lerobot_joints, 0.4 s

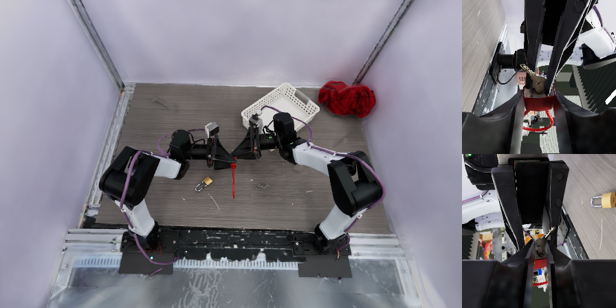R joints 25 99 53 18 -62 62, 274 7 174, 0 98 -21, 7 -21 -98, 14. L joints -23 102 36 64 67 -89, 243 15 172, 0 -100 -1, 2 -1 100, 34. Camera -138 22 933, 48 0 -88, 1 -100 1
{"right_j1.pos": 25.1, "right_j2.pos": 98.9, "right_j3.pos": 53.5, "right_j4.pos": 18.3, "right_j5.pos": -61.8, "right_j6.pos": 61.6, "right_grip.pos": 16, "left_j1.pos": -23.3, "left_j2.pos": 102.1, "left_j3.pos": 36.3, "left_j4.pos": 64.1, "left_j5.pos": 66.9, "left_j6.pos": -89.2, "left_grip.pos": 38}

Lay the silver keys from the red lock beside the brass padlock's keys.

{"right_j1.pos": 28.4, "right_j2.pos": 98.2, "right_j3.pos": 70.9, "right_j4.pos": -24.9, "right_j5.pos": -49.4, "right_j6.pos": 43.2, "right_grip.pos": 0, "left_j1.pos": -23.2, "left_j2.pos": 102.2, "left_j3.pos": 36.4, "left_j4.pos": 64.2, "left_j5.pos": 66.8, "left_j6.pos": -89.2, "left_grip.pos": 0}
